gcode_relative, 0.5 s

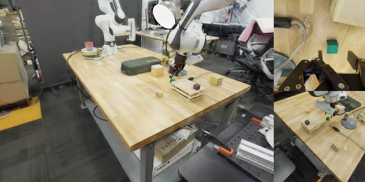R 631 -167 54, 25 3 -97, -8 100 1, 56. Camera 16 563 460, 72 -50 -49, -58 -82 -1

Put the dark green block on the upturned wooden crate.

G91 G1 X-0.7 Y0.3 Z0.1 A0.0 B0.0 C0.0 S56.2
